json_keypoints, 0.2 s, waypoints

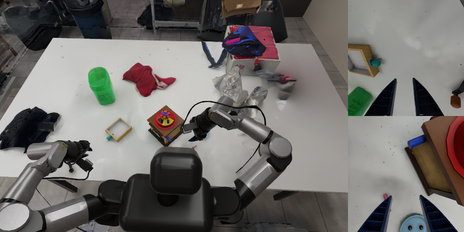R 365 -86 117, 1 44 -90, 92 35 19, 46. L 249 435 105, 37 -10 -92, -70 62 -35, 26. Camera -130 -32 1051, 55 3 -83, 5 -100 0
{"right": {"points": [363.0, -138.8, 224.5, 334.5, -97.5, 110.6, 394.6, -74.3, 122.9]}, "left": {"points": [205.3, 447.8, 216.1, 233.2, 449.6, 97.1, 265.6, 421.2, 113.2]}}

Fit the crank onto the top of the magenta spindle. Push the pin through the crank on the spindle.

{"right": {"points": [358.8, -137.7, 219.2, 328.0, -104.5, 103.2, 388.4, -77.6, 114.2]}, "left": {"points": [196.8, 461.6, 212.6, 222.7, 469.2, 93.5, 254.1, 439.0, 107.2]}}
